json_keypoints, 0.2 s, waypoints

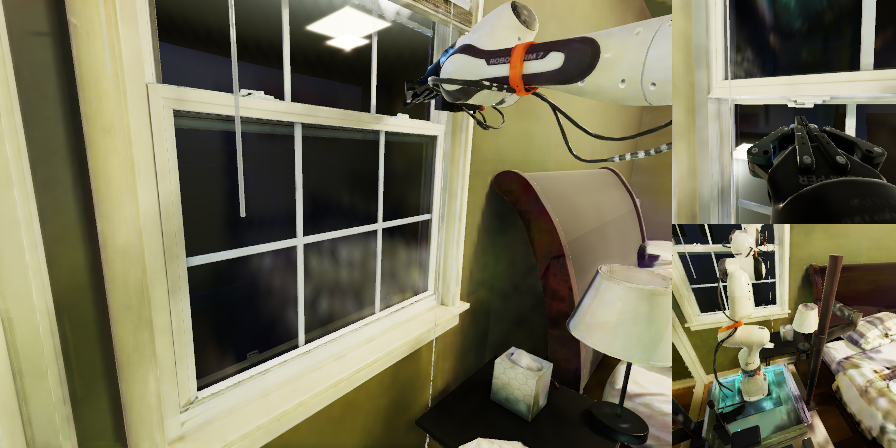R 798 -221 838, 92 -24 -31, 25 97 0, 0. Camera 218 551 684, 74 -65 -20, -66 -75 1
{"arm": {"points": [688.0, -192.6, 875.8, 795.8, -230.7, 838.2, 800.8, -211.4, 838.2]}}

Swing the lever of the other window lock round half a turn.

{"arm": {"points": [692.1, -206.4, 874.9, 799.3, -246.2, 837.1, 804.5, -226.9, 837.0]}}
